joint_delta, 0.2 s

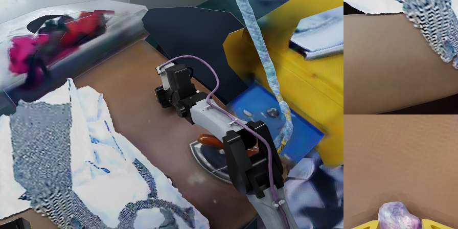R joints 5 157 127 -7 0 0, 695 -165 13, 80 7 -59, 9 -100 0, 21. L joints 14 77 98 -84 7 12, 272 277 306, 47 -1 -88, 0 -100 1, 93. Camera 76 50 805, 53 -21 -82, -36 -93 0

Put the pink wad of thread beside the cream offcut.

R505506492548508507479
